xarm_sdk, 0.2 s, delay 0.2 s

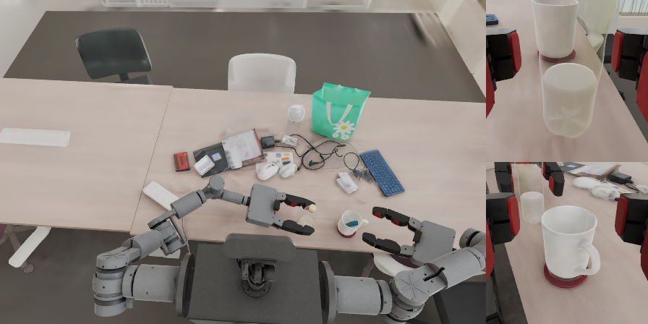R 334 -487 161, 45 85 -28, 89 -46 3, 106. L 371 -246 100, -13 -97 -22, -99 14 0, 106. Camera -147 21 1364, 53 3 -84, 6 -100 0
right.set_servo_cartesian([333.8, -487.2, 161.2, 173.8, -73.5, 68.3])
right.set_gripper_position(850)
left.set_servo_cartesian([371.4, -246.3, 99.8, 179.5, -77.5, -97.4])
left.set_gripper_position(850)

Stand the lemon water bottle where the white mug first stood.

right.set_servo_cartesian([334.1, -487.3, 157.7, 173.5, -73.1, 68.3])
right.set_gripper_position(848)
left.set_servo_cartesian([374.9, -231.3, 104.7, 179.9, -77.5, -97.7])
left.set_gripper_position(848)
